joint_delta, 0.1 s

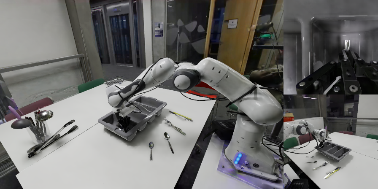R joints 14 57 0 -67 4 107 13, 655 176 50, -31 0 -95, 1 100 0, 8. Camera 74 717 689, 56 -71 -42, -80 -60 -6

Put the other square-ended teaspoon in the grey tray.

R499497500497502499500494
